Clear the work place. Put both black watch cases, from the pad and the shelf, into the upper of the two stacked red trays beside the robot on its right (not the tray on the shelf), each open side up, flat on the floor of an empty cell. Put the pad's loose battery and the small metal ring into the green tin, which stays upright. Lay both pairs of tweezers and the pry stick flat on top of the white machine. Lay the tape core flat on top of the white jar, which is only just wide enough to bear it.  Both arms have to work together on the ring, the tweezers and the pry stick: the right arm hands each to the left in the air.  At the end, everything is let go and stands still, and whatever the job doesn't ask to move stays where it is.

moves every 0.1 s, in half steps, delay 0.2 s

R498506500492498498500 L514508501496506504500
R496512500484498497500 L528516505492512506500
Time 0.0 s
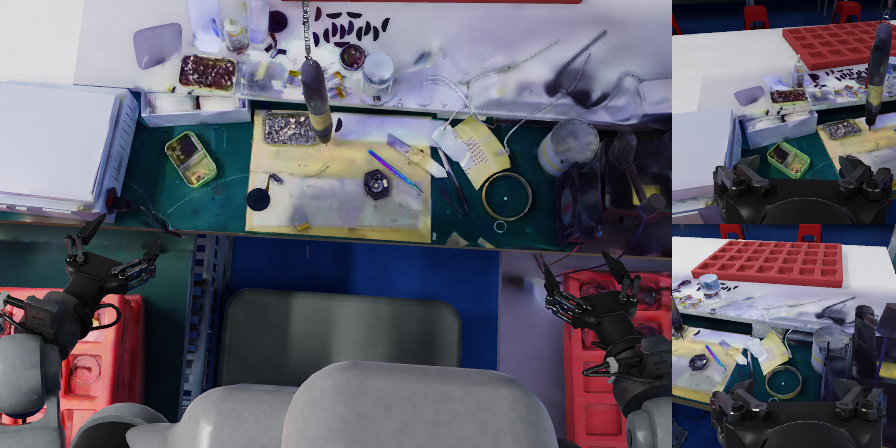C579 R591779294488559580599499516090e599709148 L429773310527559576595500468089e416736164

R490520508469494489500 L565532511487526515500
R484530511457490486500e655470615 L591550514481538521500e346468599
R475530527453484484460e722388708 L611558517479546523460e264396681
R467552520443480483460 L611574511475548525460
R450580542451480484460e650410814 L608588505471548527465e350390809
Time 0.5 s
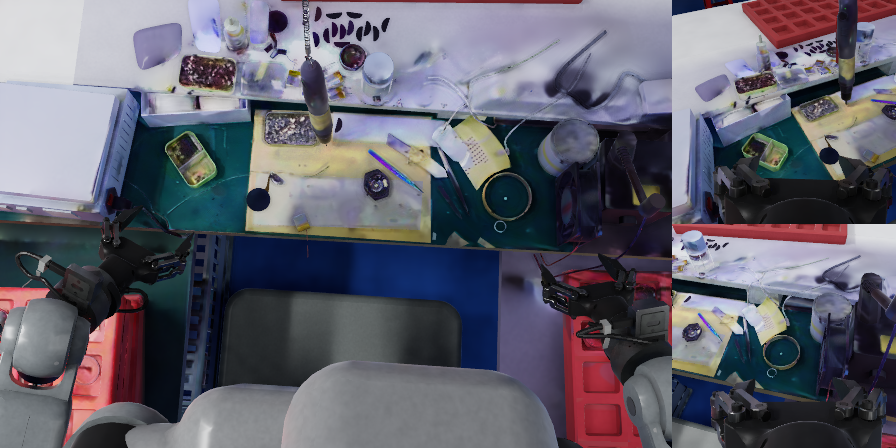C579 R591785294492579561599498516085e617707164 L445781313533570563586506449084e396733179

R429604567461482490461e586478814 L592590506473546529484e434414811
R442570547480486495473 L552564506483530523494e476440715
R446566548492490498486 L552586510479536531500e506428762
R449582566 L561612515474544541500e548418816
R443592577496496498500 L567634521470552547500e596400858
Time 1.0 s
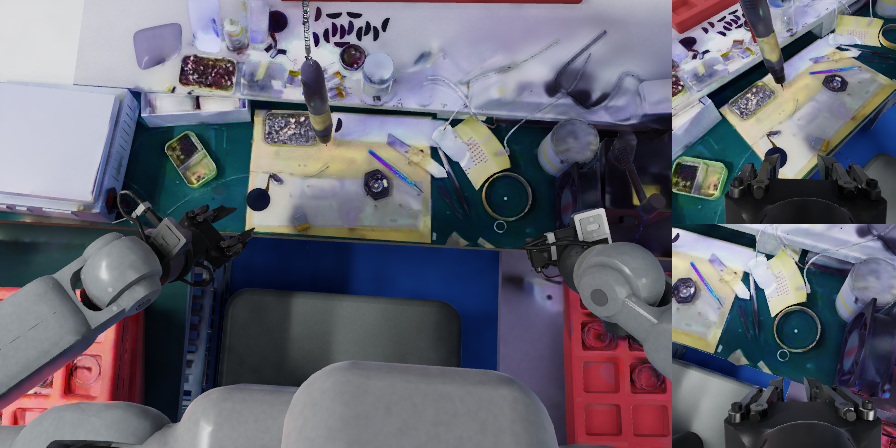C579 R582802305495594535597496525024e644692222 L471795315541581541566504425044e369717231

R443590571494496498500e457516666 L565654529471562557500e643392882
R458566552e462504624 L532646537477560563500e650376854
R476536539500494496500 L488634549485556567500e652362809
R487516519 L441604563497542562500e620362729
R494508502 L417566568504524550500e583386642
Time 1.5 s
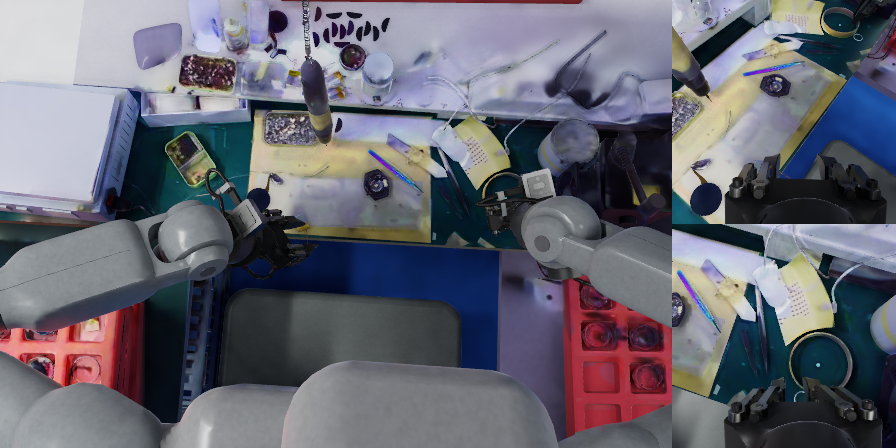C579 R571821322495595532597496526022e638697254 L498809310546587517548491412043e379719266

R500504498 L436526553505508528500e537436556
L479506515502502506500
hold
hold
hold
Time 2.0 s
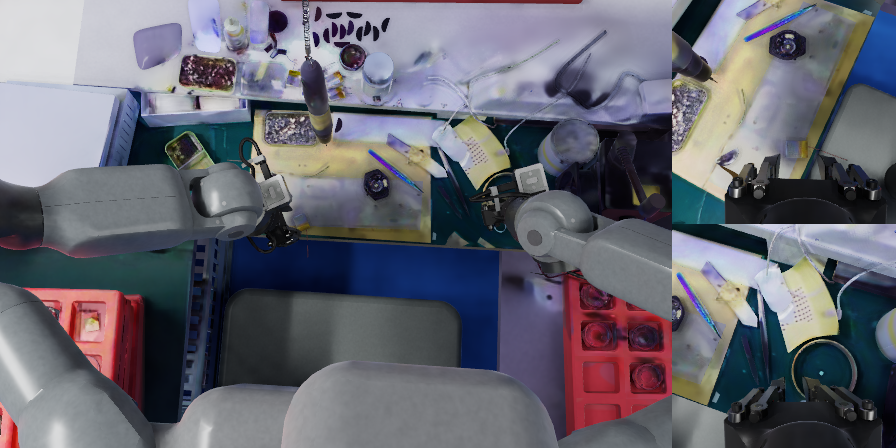C579 R570822323496595532596496527022e637697258 L490821318526596512535502406043e393704292

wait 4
R498514504 L504516504500498500500
R496528510 L508532508
R496536510 L512542505498496502500e535506528
R496536510 L512542507e540500534
R498526506 L504528508
R498516502 L498516506
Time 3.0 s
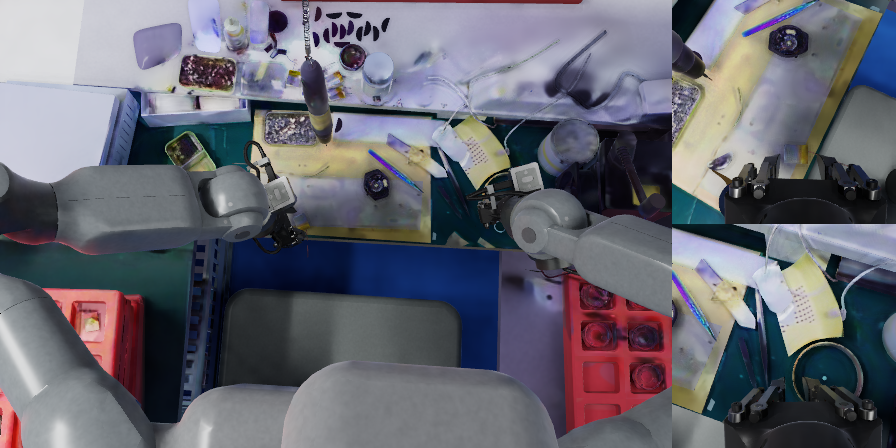C579 R570827325495595532596496526022e635699261 L492827318526596512537501407043e396705295

R500506502500500500478 L502508502e521478521
R500502500500500500478e496490508 L502506498e527468527
R500500500500500500488e496490508 L498502502502502502469
L496502502500500500469
L500502500500500500479e515484511
